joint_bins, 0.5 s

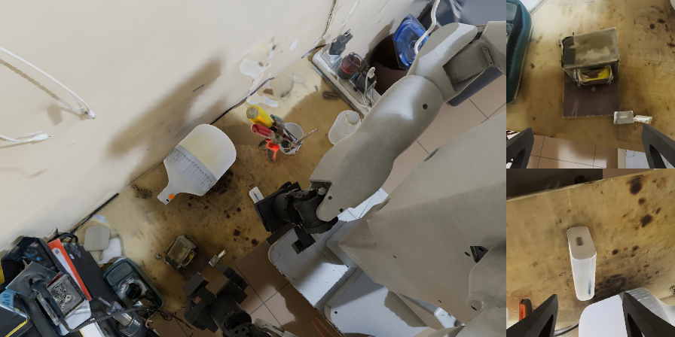R joints -32 -17 90 112 78 -16 85, 282 167 89, 36 16 -92, 20 95 25, 53. L joints -48 0 25 -127 1 37 21, 258 390 76, 67 4 -74, 3 -100 -3, 89. Camera 241 255 970, 14 -14 -98, -70 -71 0

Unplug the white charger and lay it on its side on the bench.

done
